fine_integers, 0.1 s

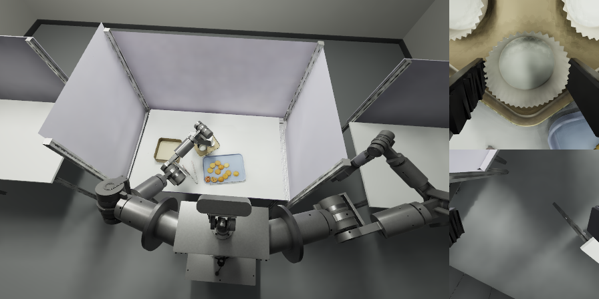R 291 -608 371, 1 0 -100, 64 -77 1, 96. L 576 204 36, 0 -1 -100, -16 -99 0, 57. Camera -146 -4 1428, 46 2 -89, 7 -100 1
29148,-60831,37082,29452,10705,191,9600,57589,20382,3616,31255,-2596,73,5717

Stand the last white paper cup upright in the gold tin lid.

29148,-60831,37082,29452,10705,191,9600,57614,20402,3106,31269,-2600,53,6544
